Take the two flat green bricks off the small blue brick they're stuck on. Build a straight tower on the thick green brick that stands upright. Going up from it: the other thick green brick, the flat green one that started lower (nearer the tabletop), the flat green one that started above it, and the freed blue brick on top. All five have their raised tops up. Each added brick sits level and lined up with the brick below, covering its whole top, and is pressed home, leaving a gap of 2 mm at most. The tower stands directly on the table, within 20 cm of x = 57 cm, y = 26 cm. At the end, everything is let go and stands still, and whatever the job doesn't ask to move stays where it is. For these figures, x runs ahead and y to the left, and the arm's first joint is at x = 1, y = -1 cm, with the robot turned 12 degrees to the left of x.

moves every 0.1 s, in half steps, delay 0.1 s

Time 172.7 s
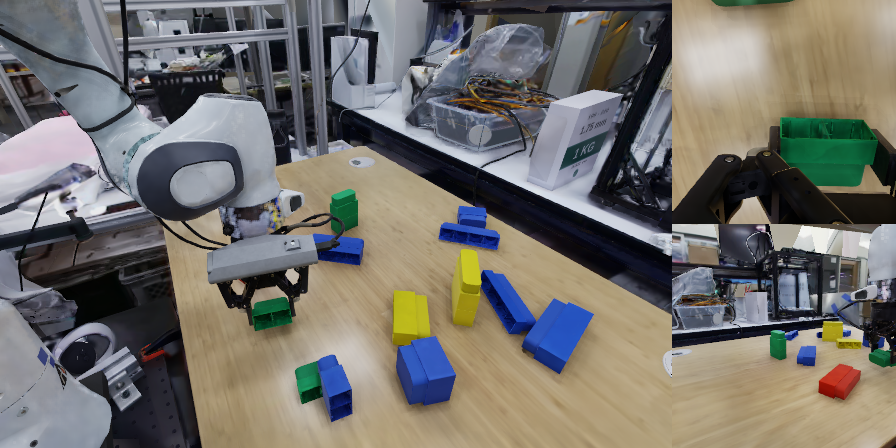C534 R463611344501599489403498475063e404456309

R500530508
R502528508
R502526508
R504520506
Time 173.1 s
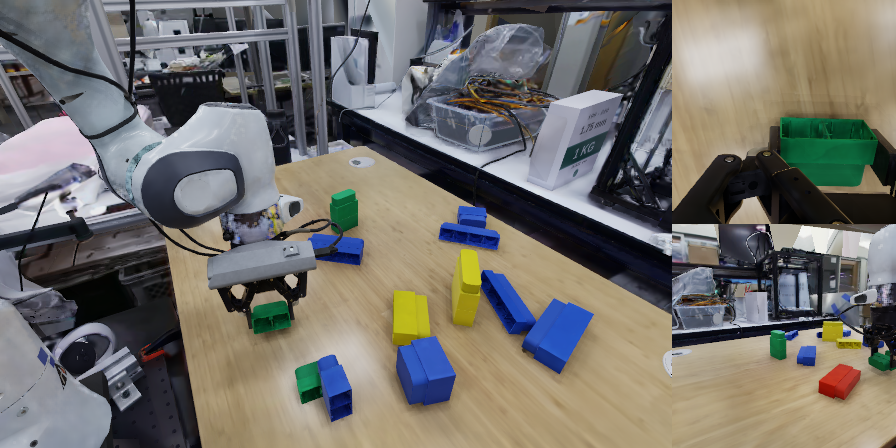C534 R462614344501599489403498475063e407456311

R506516508
R506514508
R506512508
R506512508
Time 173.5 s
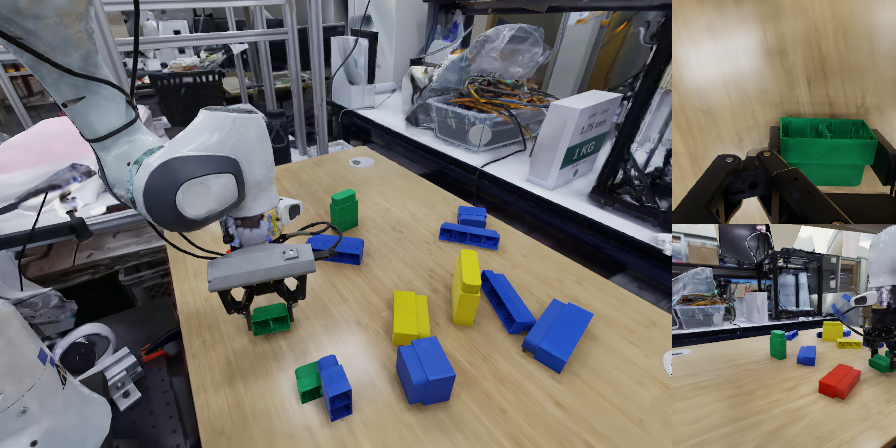C534 R462615344501599489403498475063e408456311

R506510508
R506508508
R506504506
R504502502
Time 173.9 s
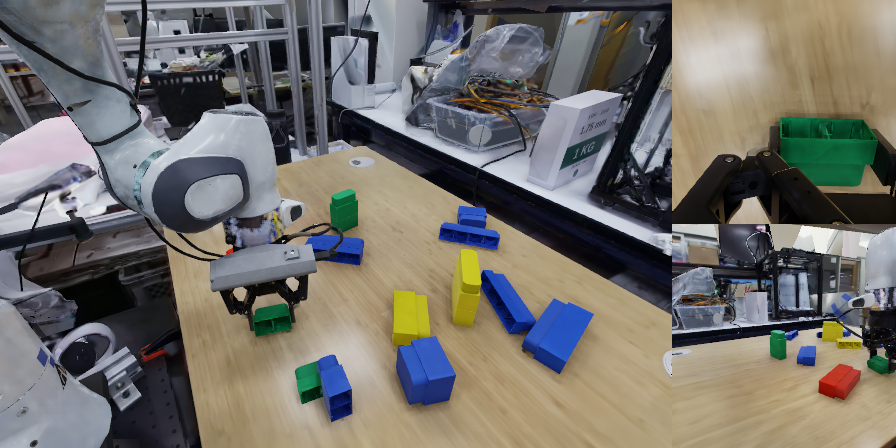C534 R462616345501599488403498476063e410457313

hold
hold
R498496498
R498496498
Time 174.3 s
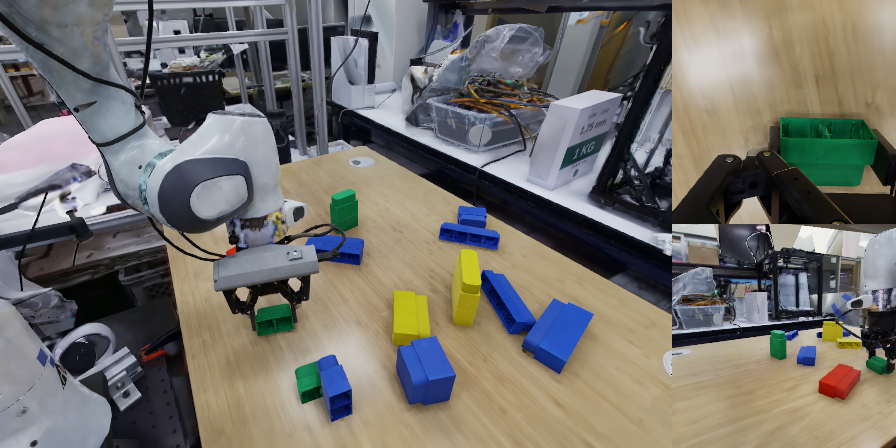C534 R463617345501599488403498477063e411457313

R498496498
R498496498
R498496498
R498496498
R498496498
R498498498502500500524
R500498500502500500524
R500498500502500500524
R500498500502500500518
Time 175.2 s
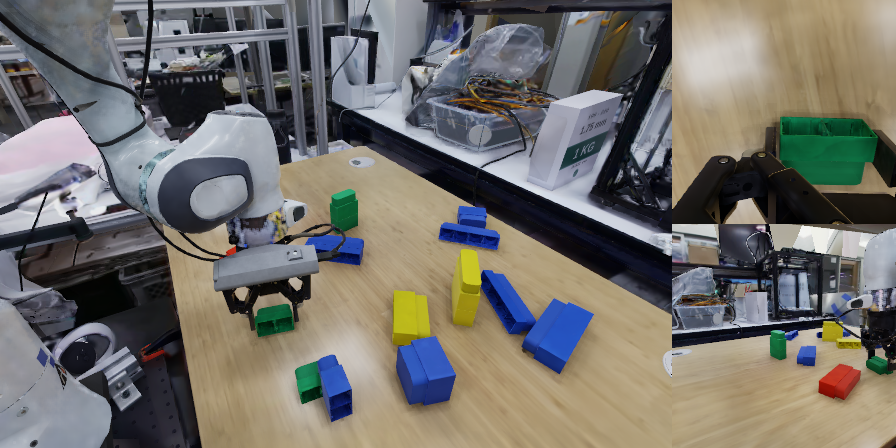C534 R463617345501599488403498477073e411457313

R500474500502500500510
R500448500
R521414477504496502500
R543388457506490502500
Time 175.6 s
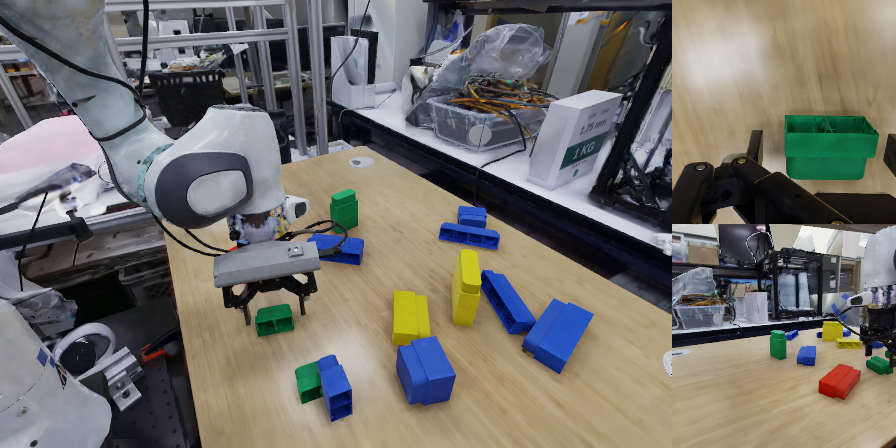C534 R464612345501599488402498478087e406456310

R572392426512484502460
R591408407516482503460
R591440403518482505460
R587466407516482507460
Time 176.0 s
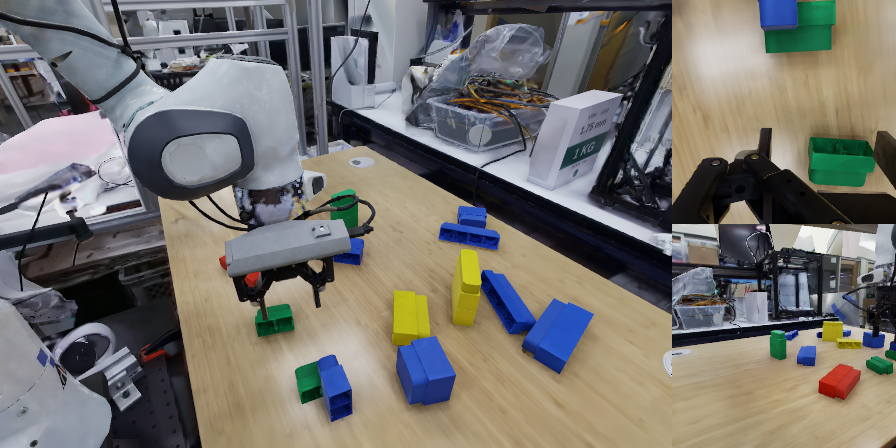C534 R475599335503600494404501472071e396455302

R564500436510486508460
R543524461506490508460
R523532483502492506460
R516530495500494506462
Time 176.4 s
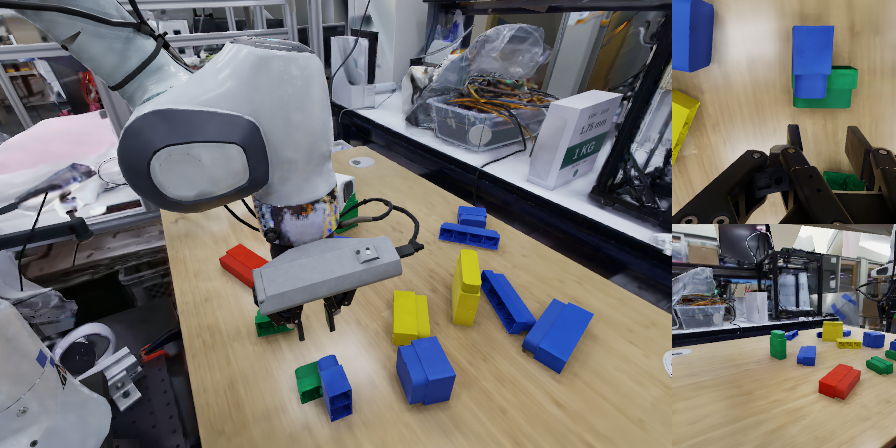C534 R484597324501600499405501468028e397455299

R516522499500496504471
R516514501502496502481
R516510501502496502490
R514510502
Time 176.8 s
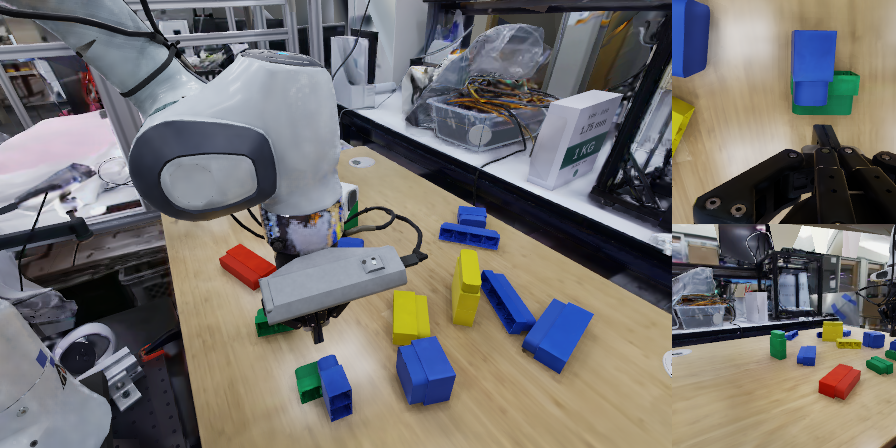C534 R484598324500600499406500467000e400455300

R512510502
R508508502
R504506502
hold
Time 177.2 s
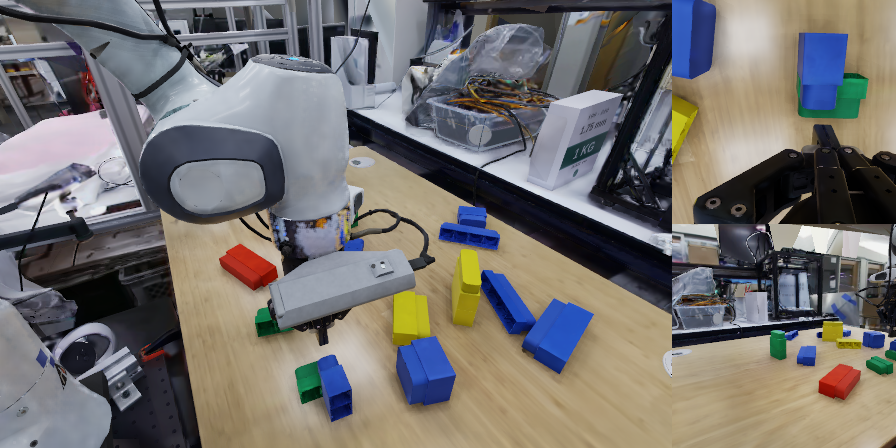C534 R486600324499600500406499465000e402455301

hold
R498496500
R498496500
R498496500
R498496500
R498496500
R498496500
R498496500
R498514498
R498532498500502500500
R498548496
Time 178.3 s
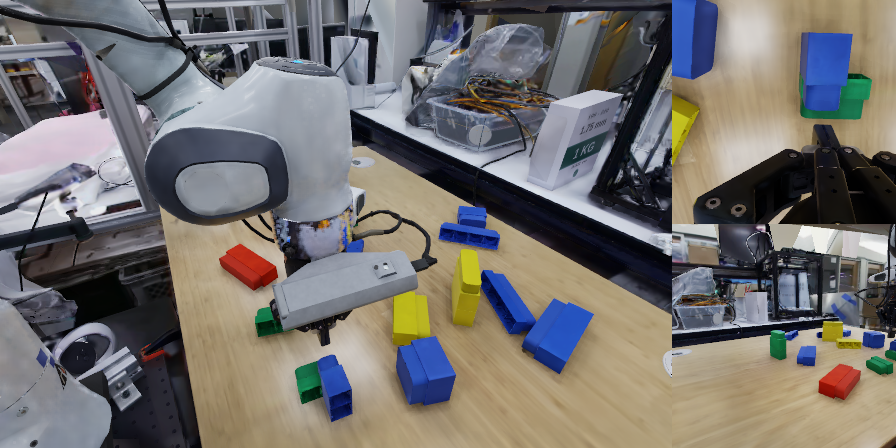C534 R486600324500600500406500466000e404455302

R496558492
R494552492
R496548490
R498540488
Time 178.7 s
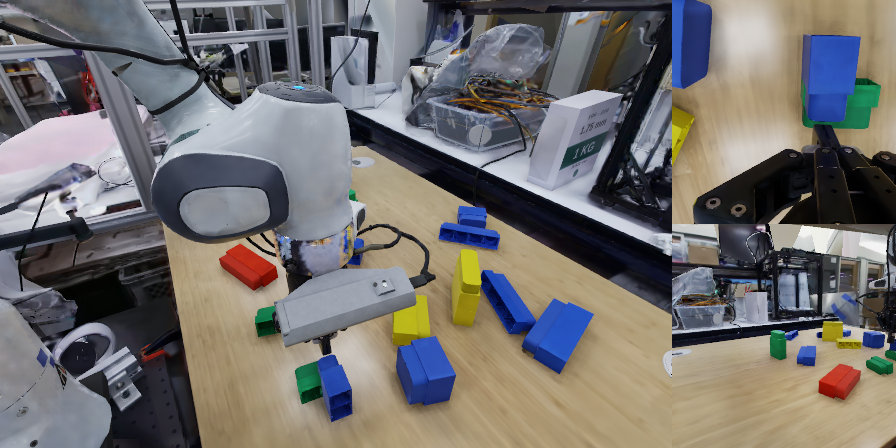C534 R486605324500600500406500466000e408456304

R500532490
R500526488
R502522488
R502522490
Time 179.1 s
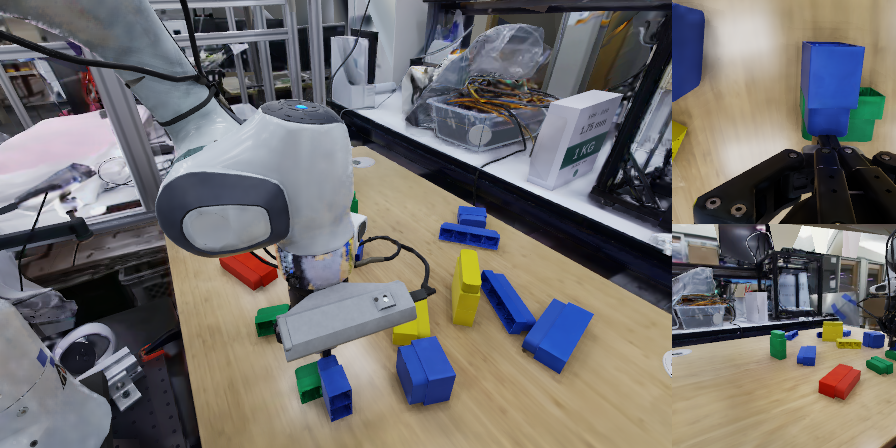C534 R486608322500600500406500466000e412456305

R500524492
R500526494
R500526496
R500524496
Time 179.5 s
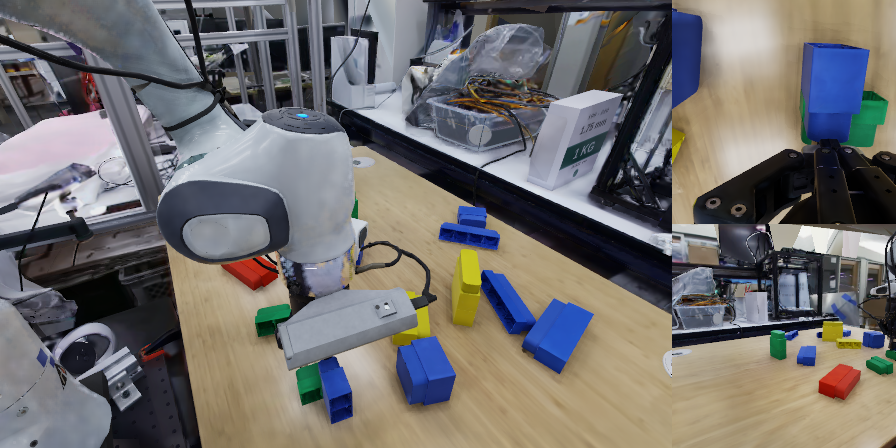C534 R487610322500600500406500467000e413457306

R500518498
R500514500
R500512500
R500512500
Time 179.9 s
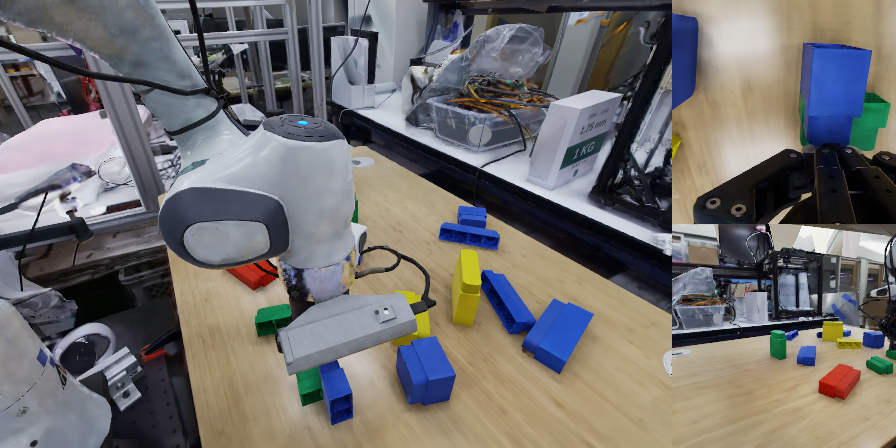C534 R486611321500600500406500466000e415457307

R500512500
R500510500
R500508500
R500508500
R500508500
R500506500
R500506500
R500506500
R500506500
R500506500
R500506500
R500506500
R500510500
R500514500
R500512498510500504500
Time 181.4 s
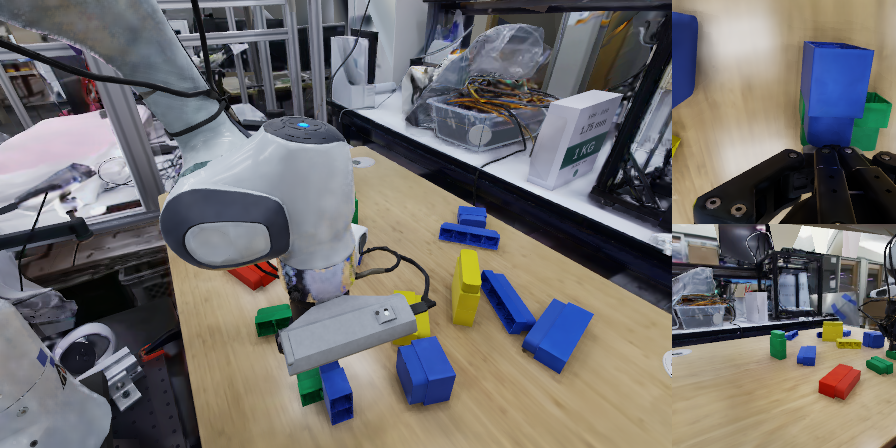C534 R486612321500600500406500466000e415457307

R500512498522500507500
R500512496530500511500
R500512494532498515500
R498510492535496517500
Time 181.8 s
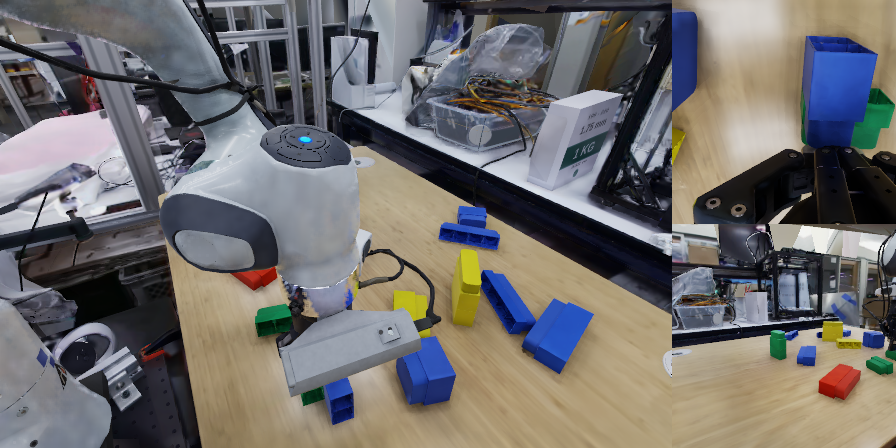C534 R487612322498599512405502467000e416458307

R498512490535496519500
R500512488535496519500
R500512488537498519500
R500512488525498515500
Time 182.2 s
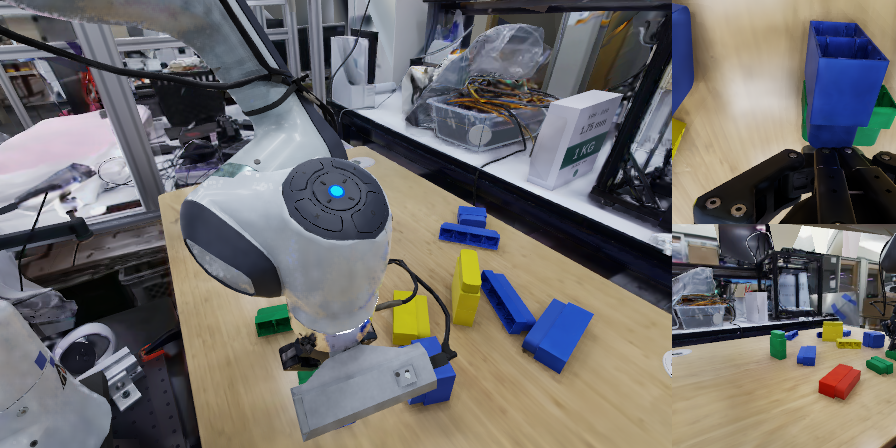C534 R487611322491595530406502467000e419458306

R498512488514498510500
R498514490504498506500
R496514490
R496514490
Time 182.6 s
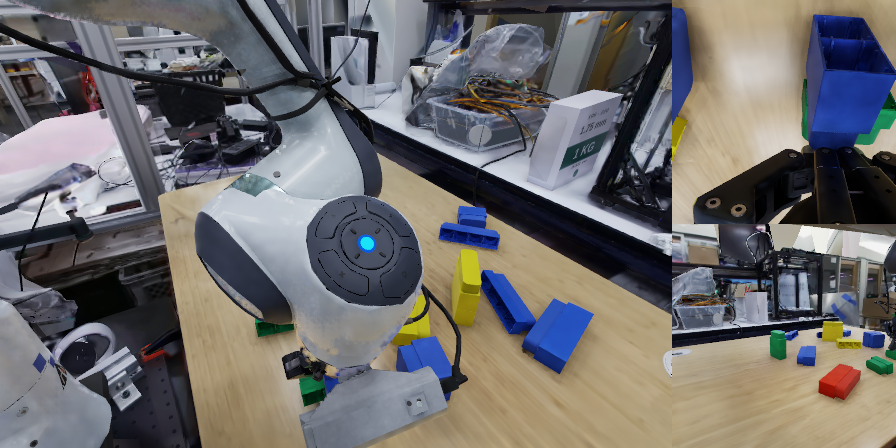C534 R487611322487592538406501467000e422459306

R496514490
R496514490
R496514490
R496514490
R496514490
R496514490
R496514490
R496514490
R498502496
R498492502
R498480504
R496470508
R489454518
R483438531496500502500
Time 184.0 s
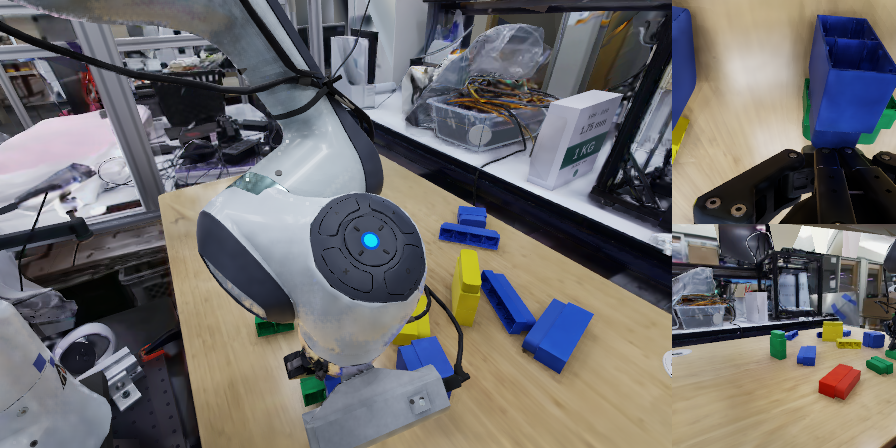C534 R488611322487592538406501466000e421459306

R481438531480502497500
R477442527462504489500
R473454519447504482540
R468462515441506476540
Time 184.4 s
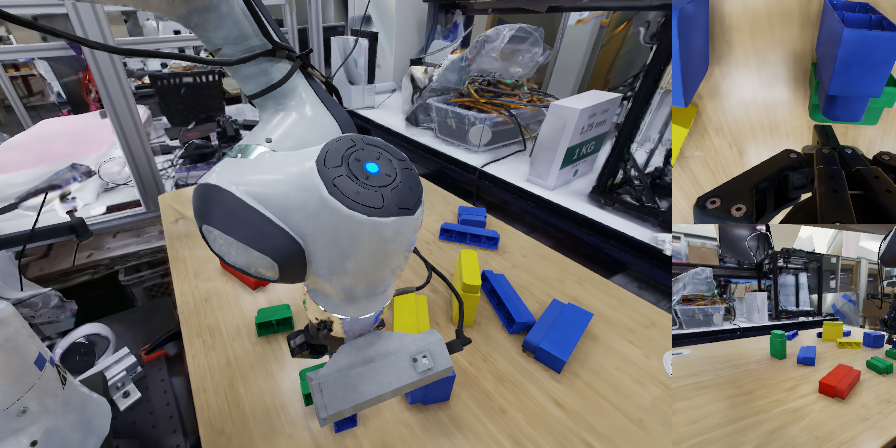C534 R489606324488596526407498465001e416458305

R468466511441506474540
R470470505441508472540
R476472495439508472540
R480474487439510472540
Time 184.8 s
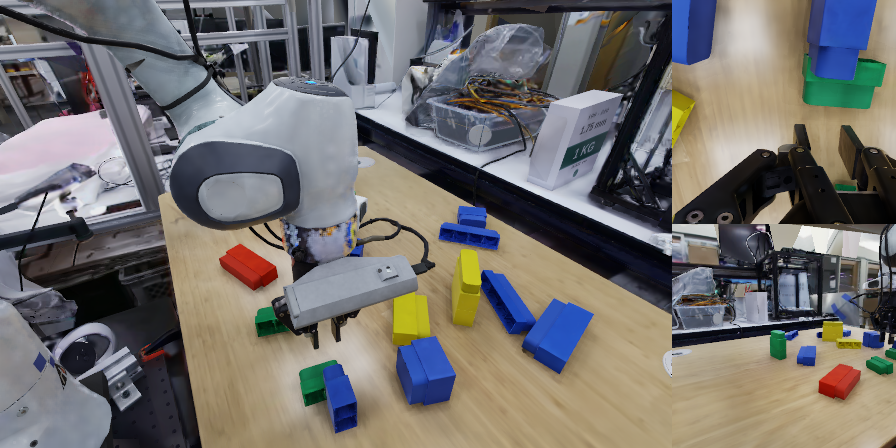C534 R486604328499600494407497464033e409456307

R483476483437510472540
R487476476435510470540
R497474476433510468532
R505478480431510468523
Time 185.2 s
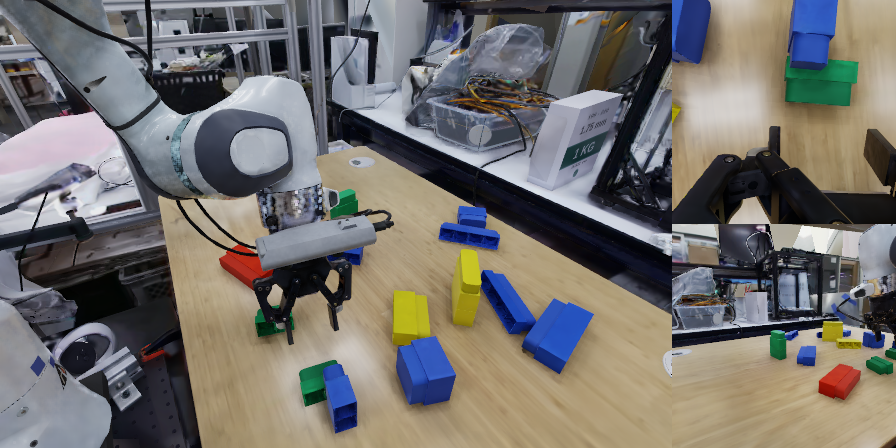C534 R481604329510593465406497465068e407456310

R511484482437510470515
R518488487443508472506
R524504485461506477500
R527516479475506481500
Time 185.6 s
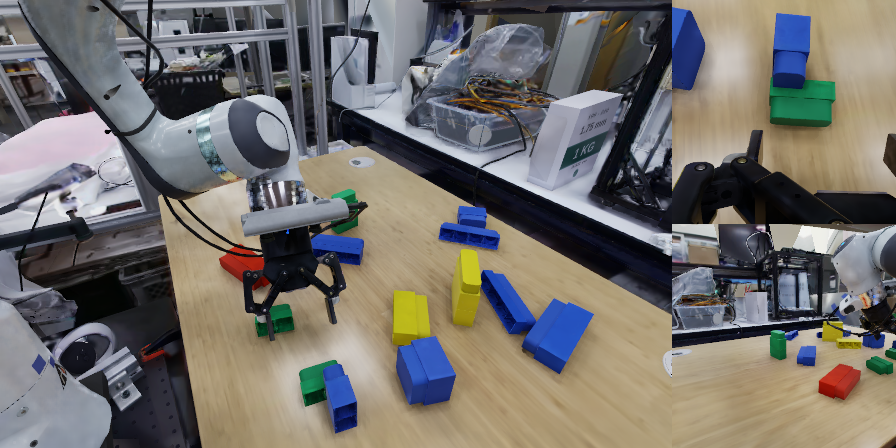C534 R479604328518576438406495467087e414459316

R527510477485506484500
R527498477489506484500
R527484481492504486500
R529476481493504484500
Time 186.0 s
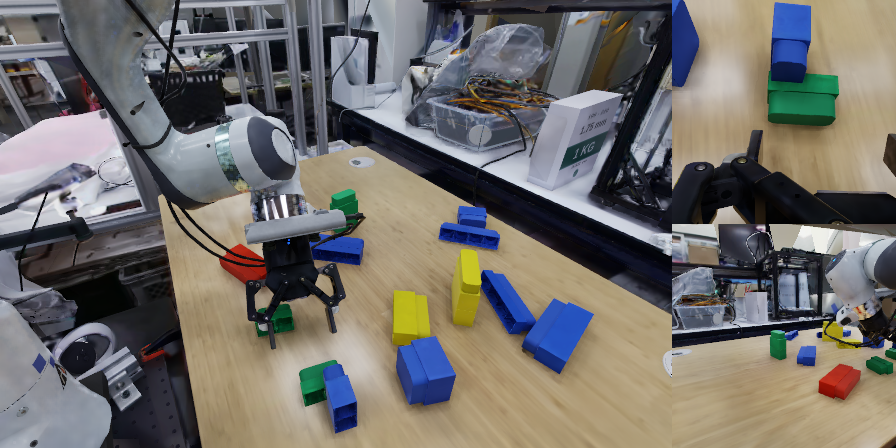C534 R478608327518574435405495468087e421461319

R527472481493502484500
R527472479493502484500
R521476483496502488500
R514482488498502492500
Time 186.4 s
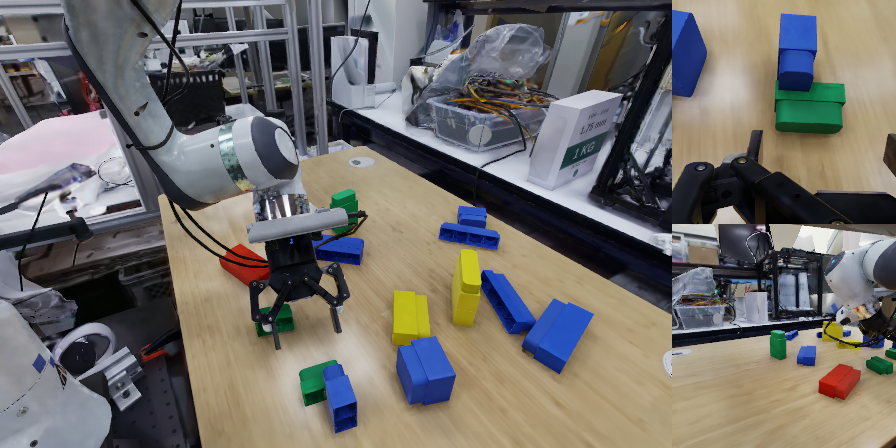C534 R481607326520572433405497469087e422461319

R506486492
R502490496
R498494498
R494498498
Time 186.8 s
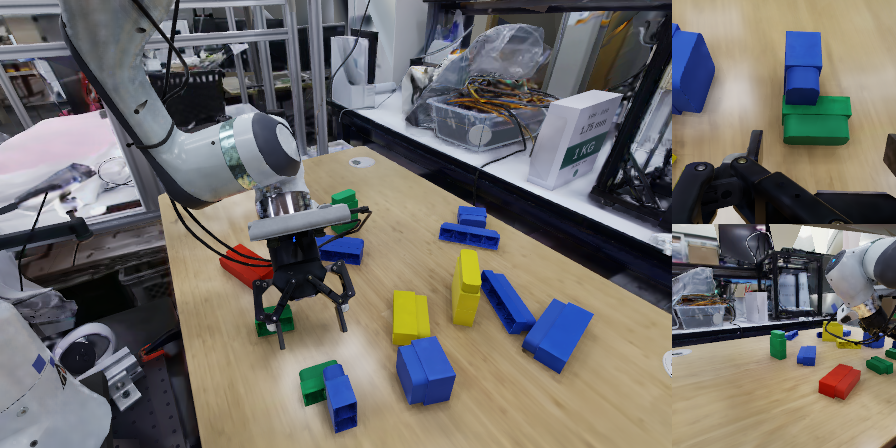C534 R483605325521571433405500470087e421461318

R492502498
R492502498
R494502500
R496502502
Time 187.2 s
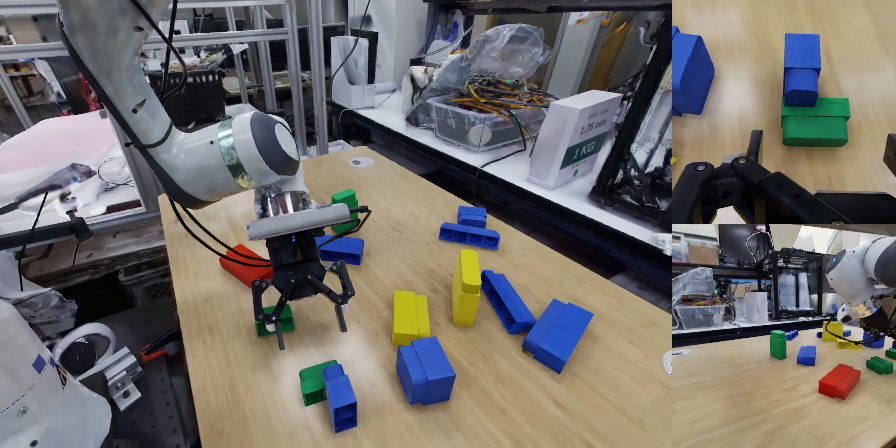C534 R482605324521571433405500470087e420461318

R498500502
R498500504
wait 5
R502510494
R506518486
R509530476
R515540468
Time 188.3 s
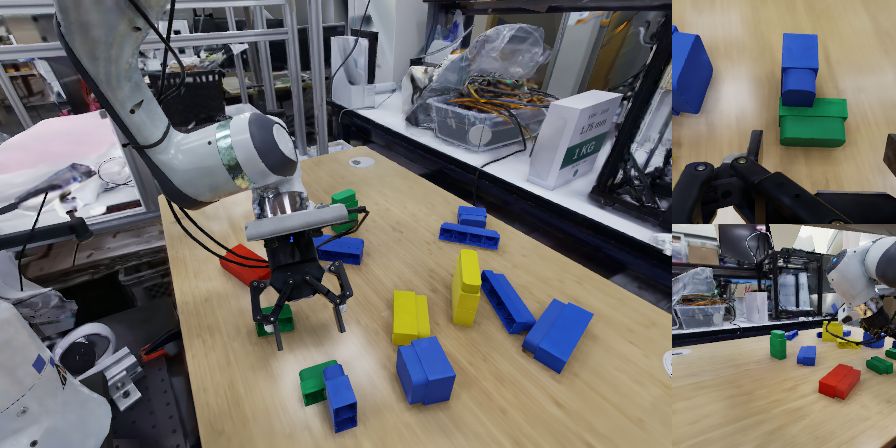C534 R482605324522570432405500469087e421461318

R517550463
R517556461
R515554466
R513552470
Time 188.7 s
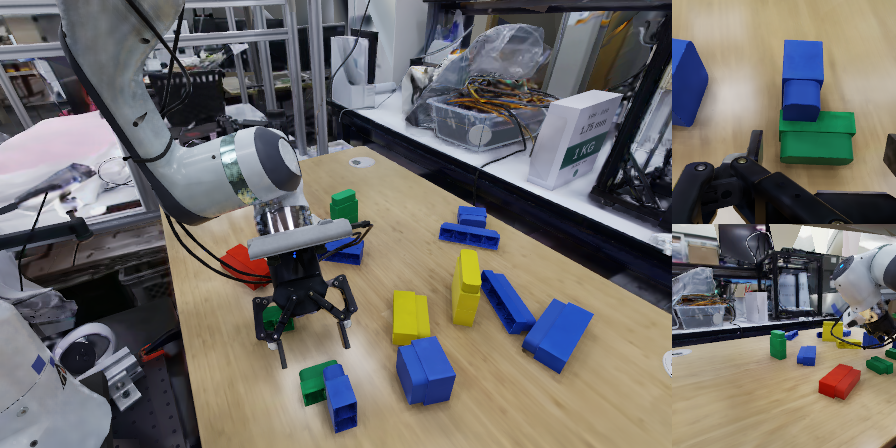C534 R484610318523570433405500468087e424462317

R511544476
R511540482
R512532486
R512528490
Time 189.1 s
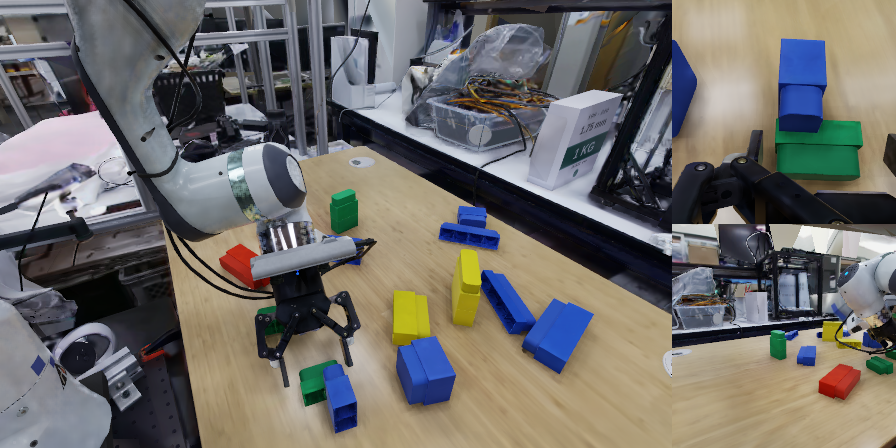C534 R484613315522570432405500468087e428463317

R510524494
R510520496
R510520498
R510518498
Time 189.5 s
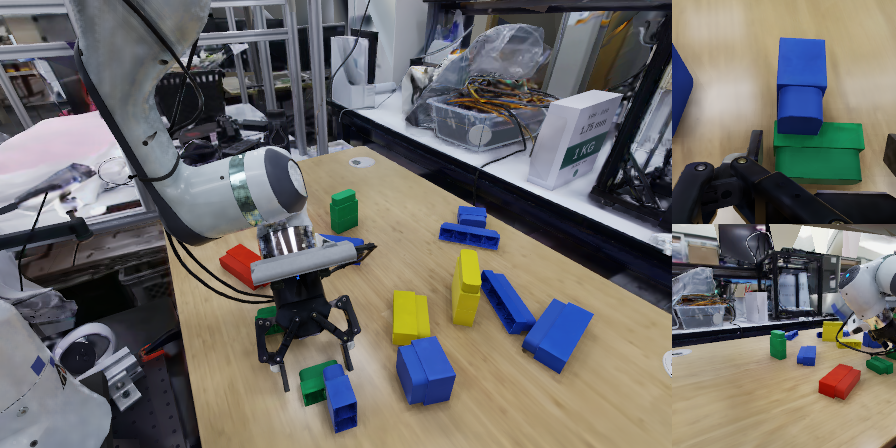C534 R485614315522570433405500468087e429464317

R510518498
R510516498
R510514500
R508508502
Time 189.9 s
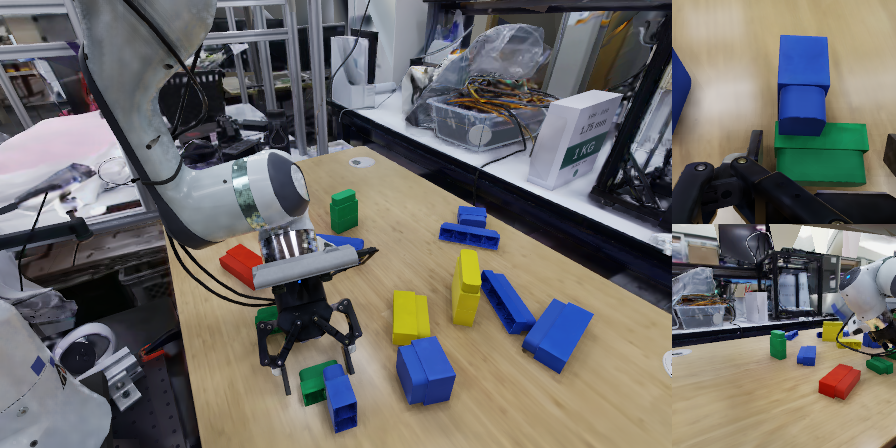C534 R485616314522571433405500469087e430464317

R504504502
hold
hold
R498496500
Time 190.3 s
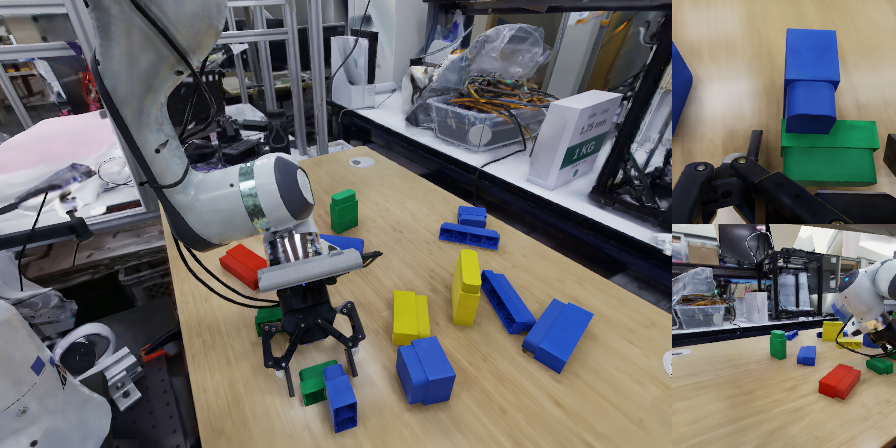C534 R486617314521571433405500470087e432465318

R498496500
R498496500
R498496500
R498496500
R498496500
R498496500
R498496500498500500460
R498496500498500500460
R498496500498500500460
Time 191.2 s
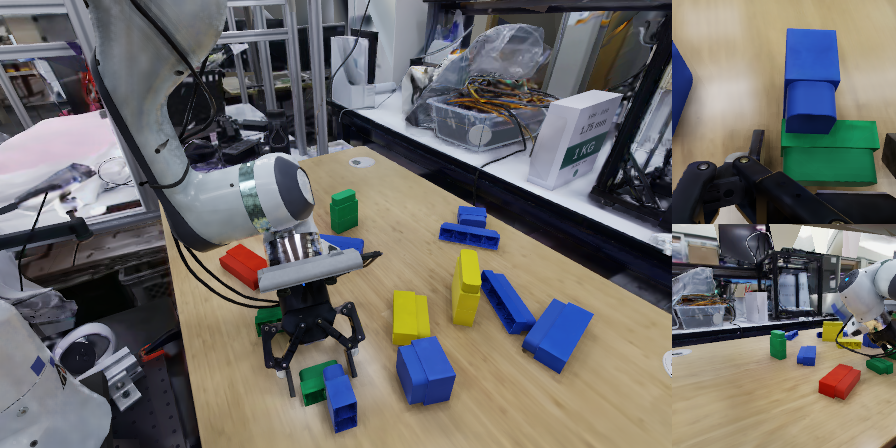C534 R486617314521571433405500470075e432465318

R498496500498500500460
R498496500498500500460
R498496500498500500460
R498496498498500500460
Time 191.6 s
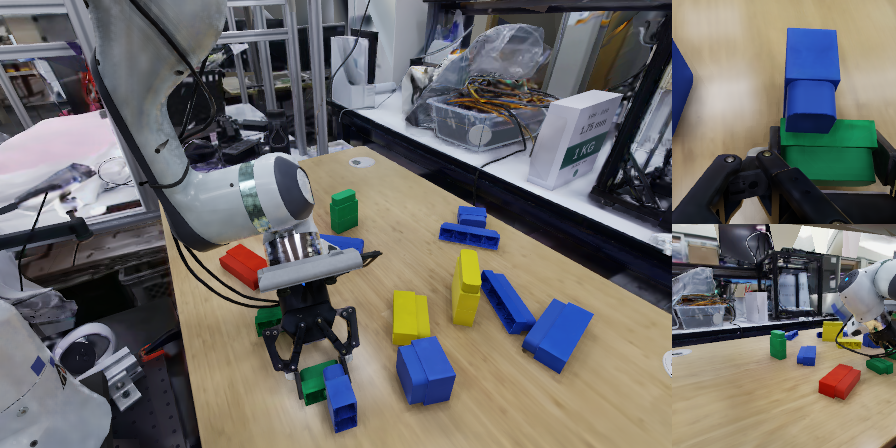C534 R486617315521571433405500469063e432465318

R500496498498500500460
R500496498
hold
hold
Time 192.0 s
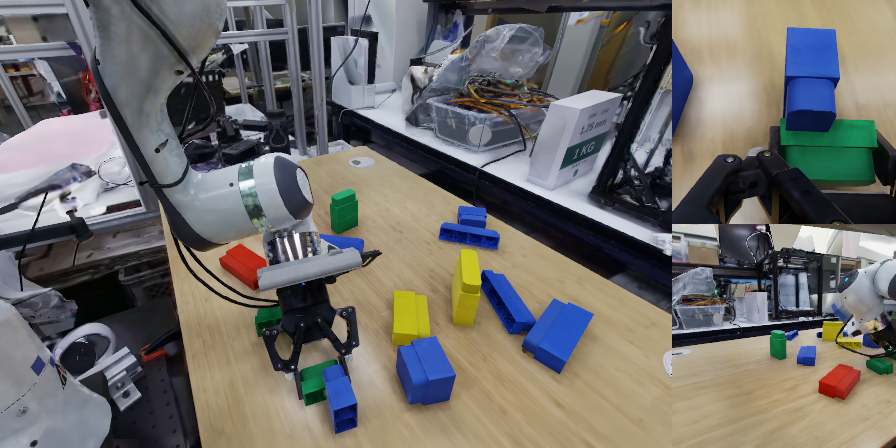C534 R486617314521571432405499469063e432465318

hold
R498500504
R496500506
R494500512
R493500516
R491496522
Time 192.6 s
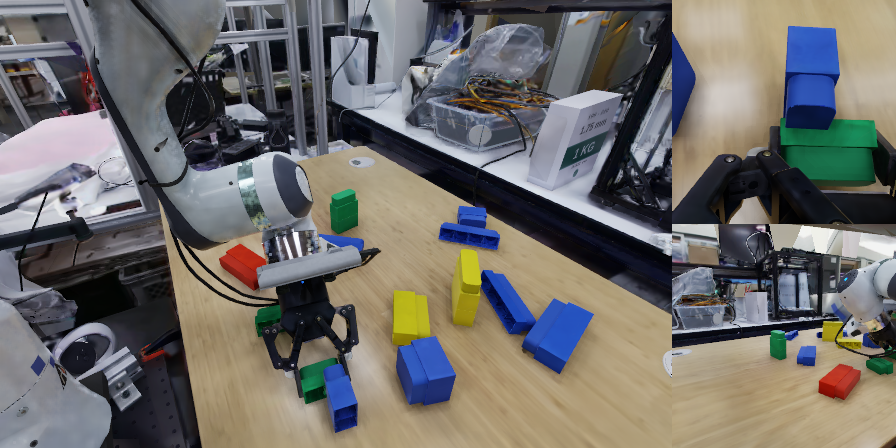C534 R486616315522570432405500469063e431465318

R491494526
R493470526
R495446526
R499402534518498505490
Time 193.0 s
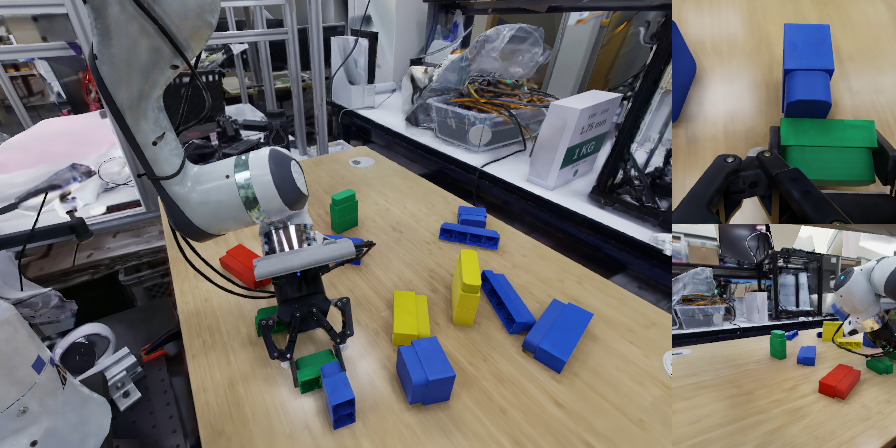C534 R484615319522570432405500470063e428464318

R501364542534492513490
R504356568553486518490
R507358590563482518490
R510394616567480520490
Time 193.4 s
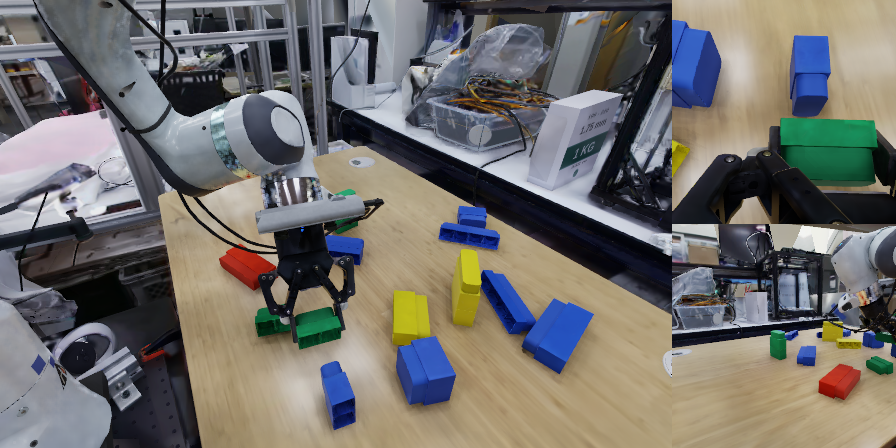C534 R484596330515584448405498469063e410457313

R512428638567480522490
R517464654567480524490
R523486665567480528490
R534498671567482530490
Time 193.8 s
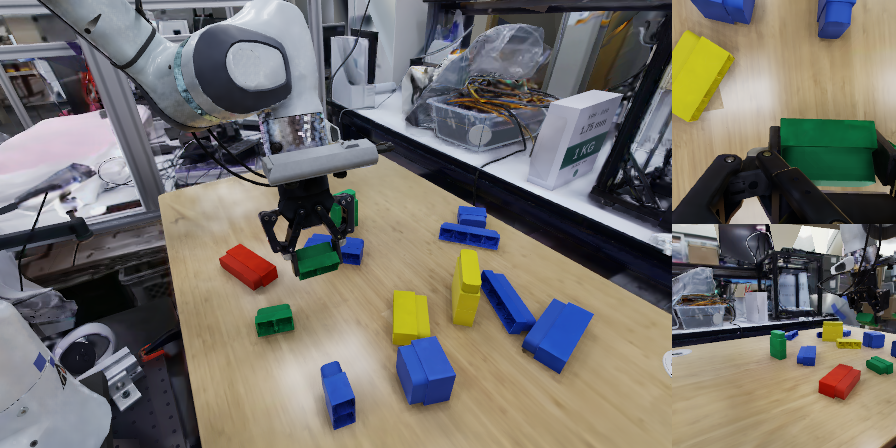C534 R483585352508598480408499461063e398455309

R542502675565482530490
R548508679563482530490
R552512678563484532490
R554514680561484532490
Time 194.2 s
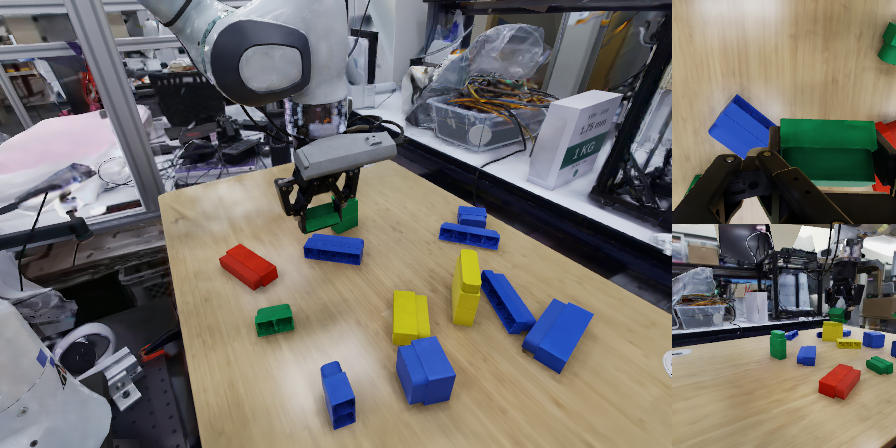C534 R484583379492599514411499454063e406456312

R556516678561484534490
R556518676559484536490
R556520678559484536490
R555530664555484534490
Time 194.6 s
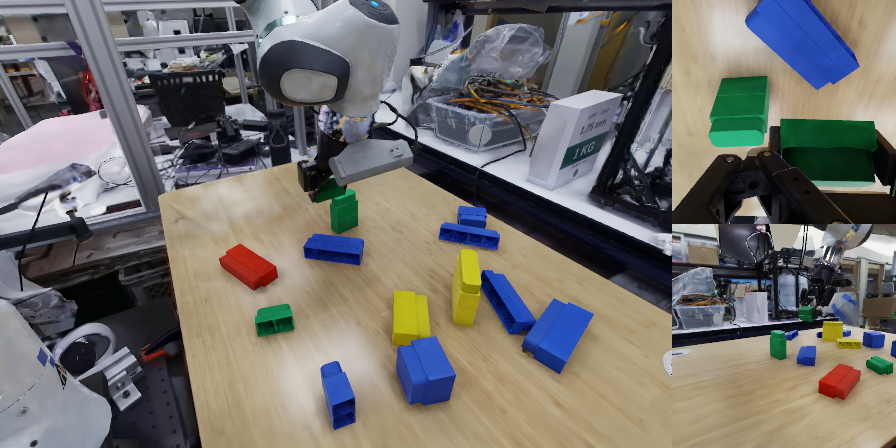C534 R486582401475589539414498448063e418460319

R555538648551486530490
R551552604537490521490
R550564566524496513490
R543552533514498506490
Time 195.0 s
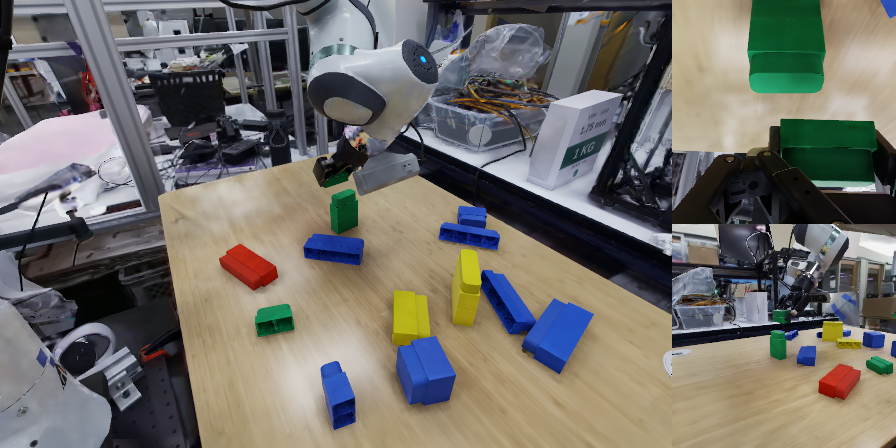C534 R488585422460574554418498442063e434469326

R536536515508500502490
R532520507506500500490
R530512501506500500490
R528512499
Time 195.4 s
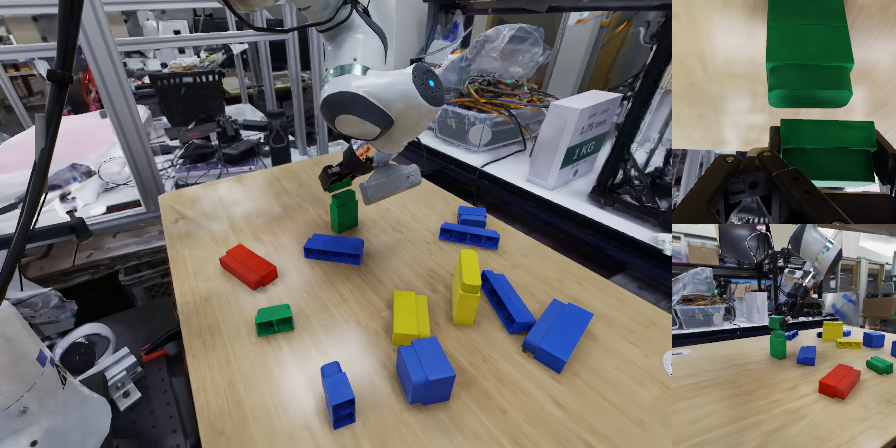C534 R489589425458572556419498442063e439473328

R528514495
R524516495
R516514497
R508508502
